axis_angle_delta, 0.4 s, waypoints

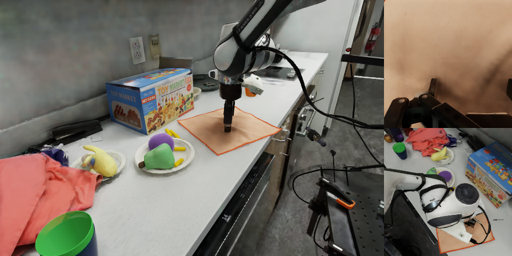R 532 -240 2, 2 0 -100, -18 98 0, 88. Camera 369 461 378, 36 -81 -47, -92 -38 -4

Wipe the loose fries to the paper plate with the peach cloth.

position: -2.4 -6.4 -0.8; rotation: -0.11 0.96 0.26 1.3; gripper: 8.7
